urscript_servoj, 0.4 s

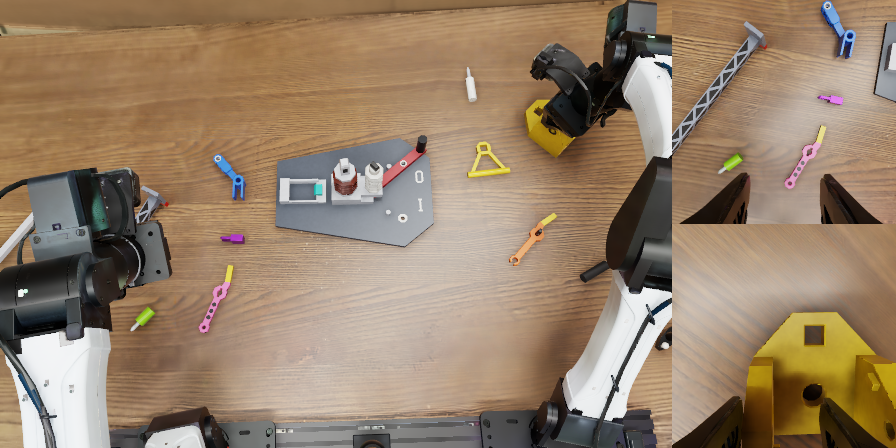R joints -13 130 110 -58 -13 -53, 491 -320 74, 26 17 -95, 67 -74 5, 39. L joints 9 63 69 -69 0 -1, 245 285 237, 44 6 -90, 14 -99 0, 37. Camera 34 27 900, 33 2 -94, -4 -100 -4
servoj([-0.2208, 2.2663, 1.9118, -1.0175, -0.2262, -0.9257]) # right
rq_move(148) # right
servoj([0.1635, 1.1077, 1.1964, -1.2100, 0.0046, -0.0178]) # left
rq_move(155) # left

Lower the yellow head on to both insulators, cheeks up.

servoj([-0.2040, 2.3183, 1.8883, -1.0048, -0.2165, -0.9185]) # right
rq_move(147) # right
rq_move(159) # left
